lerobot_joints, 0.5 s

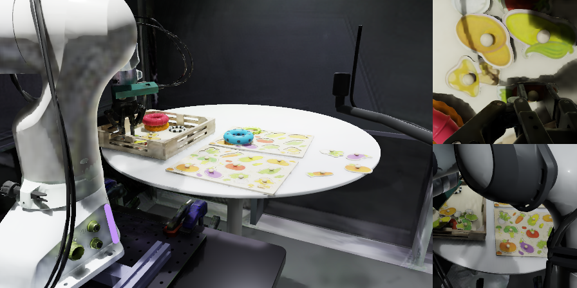R joints 22 38 7 -112 -10 149 -20, 541 303 19, 2 0 -100, -85 53 -2, 27. Camera -346 -408 371, 86 38 -33, 40 -92 0
{"j1.pos": 21.8, "j2.pos": 37.7, "j3.pos": 7.4, "j4.pos": -112.1, "j5.pos": -10.2, "j6.pos": 148.8, "j7.pos": -20.0, "grip.pos": 30}

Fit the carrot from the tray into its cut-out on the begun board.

{"j1.pos": 21.6, "j2.pos": 38.0, "j3.pos": 7.6, "j4.pos": -111.3, "j5.pos": -10.2, "j6.pos": 148.4, "j7.pos": -20.2, "grip.pos": 30}
